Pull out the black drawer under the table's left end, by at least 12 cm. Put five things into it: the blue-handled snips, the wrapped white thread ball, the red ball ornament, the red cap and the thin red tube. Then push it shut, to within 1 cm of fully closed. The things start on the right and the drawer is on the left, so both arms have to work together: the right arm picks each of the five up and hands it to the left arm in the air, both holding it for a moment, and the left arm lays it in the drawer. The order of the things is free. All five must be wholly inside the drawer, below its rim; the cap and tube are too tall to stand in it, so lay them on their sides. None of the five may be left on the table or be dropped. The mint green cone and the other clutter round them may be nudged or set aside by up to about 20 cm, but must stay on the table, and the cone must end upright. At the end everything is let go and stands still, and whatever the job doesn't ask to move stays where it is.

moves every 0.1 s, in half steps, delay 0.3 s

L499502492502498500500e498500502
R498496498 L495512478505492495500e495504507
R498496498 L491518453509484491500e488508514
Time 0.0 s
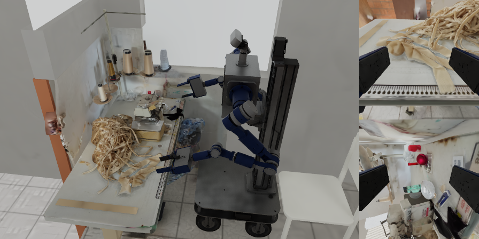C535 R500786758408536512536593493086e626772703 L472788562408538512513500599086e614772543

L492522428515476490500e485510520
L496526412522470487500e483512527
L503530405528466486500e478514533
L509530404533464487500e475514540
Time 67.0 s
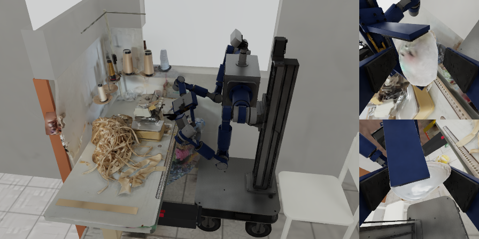C535 R512766624514545412423561520067e562766700 L514766630517532593539585463068e557783564

L500500500500500500460
L500500500500500500460
L500500500500500500460
L500500500500500500460
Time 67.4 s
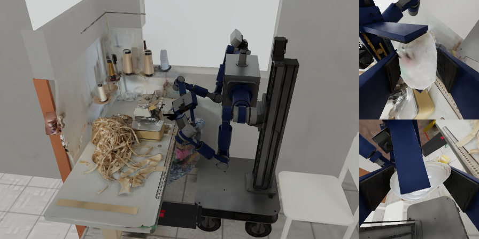C535 R512765624513545412423561520067e562766700 L514766630517533593538585463043e557783564

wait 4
R500500500500500500519
R500500500500500500519
R500500500500500500513
hold
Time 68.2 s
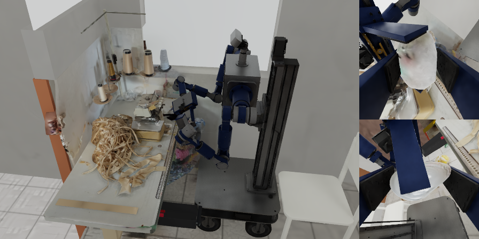C535 R512765624513545412423561520070e562766700 L514766630517533593538585463043e557783564

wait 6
L496494484
L494490471
L494490471
L498494482
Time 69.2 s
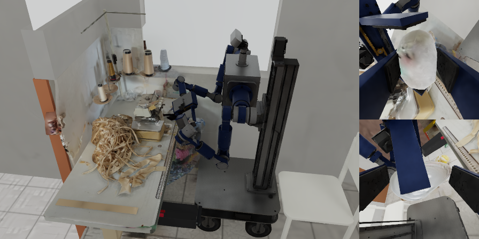C535 R512766624513545412423561520085e562766700 L514766630517532593538585464043e557783564

L496494484
L496494484
L496494486
L498496488
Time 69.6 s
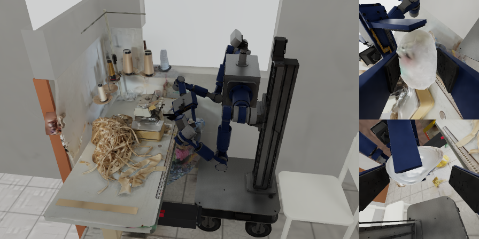C535 R512766624513545412423561520085e562766700 L514764625517532593538585464043e555782561

L499498490
L499498490
L499496490
L497496490
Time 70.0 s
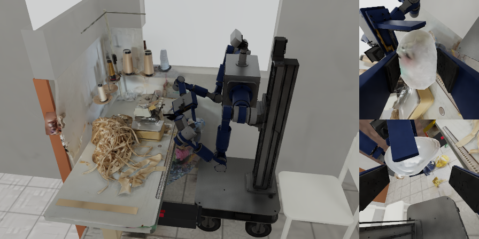C535 R512766624513545412423561520085e562766700 L513763622517532593538585464043e553782558

L497498494
hold
hold
hold
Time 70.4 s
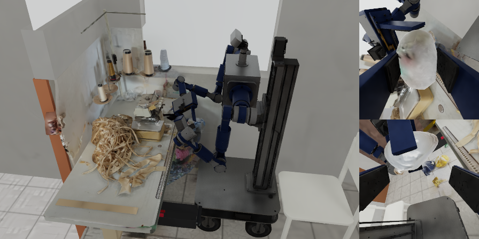C535 R512766624513545412423561520085e562766700 L513762621517532593538585464043e553782557

hold
L493506495498498498490e500500498
L477520483491488491490e497500496
L455540464479474483490e497500494
L436558444472460474490e497498492
L424570420467448466490e496498488
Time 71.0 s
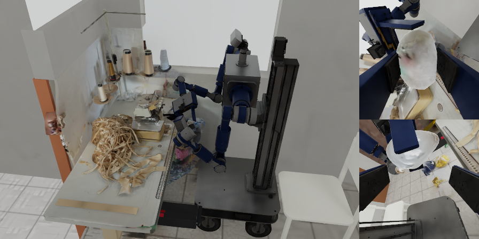C535 R512766624513545412423561520085e562766700 L511763620516533593540584463043e552782557

L421578394464438459490e494498487
L421582368463428455490e492496487
L430582344465418450490e494496485
L448576325469410450490e494496485
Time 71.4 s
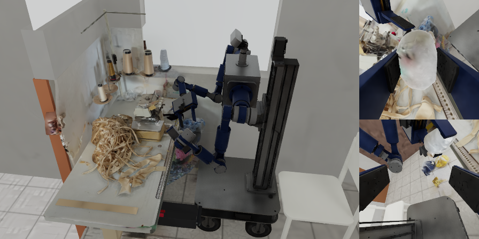C535 R512766624513545412423561520085e562766700 L497776606496551586569563465043e552781555

L468566313471404450490e494496485
L492554309475398451490e492496485
L515542314480398456490e494496487
L537532325482400460490e494496487
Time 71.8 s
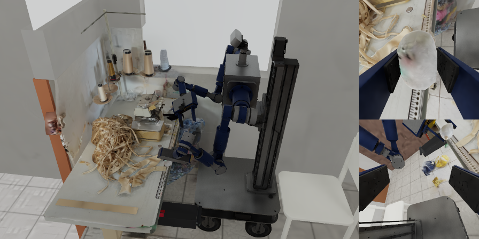C535 R512766624513545412423561520085e562766700 L484793571474576559596526509043e550781552

L553522343487404465490e494496489
L562514366490412471490e495496491
L564508392491424477490e495496491
L555502418494438483490e497498492
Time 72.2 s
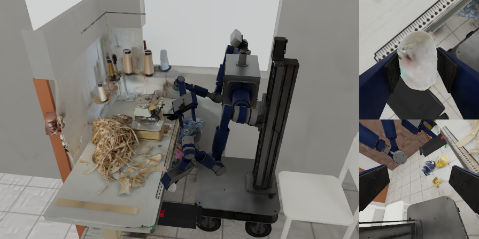C535 R512766624513545412423561520085e562766700 L489802533470592525568503573043e549780549

L545500443496454486490e497498492
L528500468497472492490e497498496
L511500488498490498490e500500500
hold
